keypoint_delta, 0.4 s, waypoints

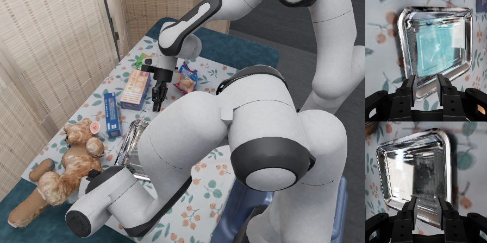R -92 878 696, -19 71 -68, 24 70 67, 25. L -165 870 390, 18 71 68, 22 -70 68, 25. Camera 981, 1 81 58, 100 -1 0

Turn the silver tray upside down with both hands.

R484504509512499497504493491 L494512497494492509498500503
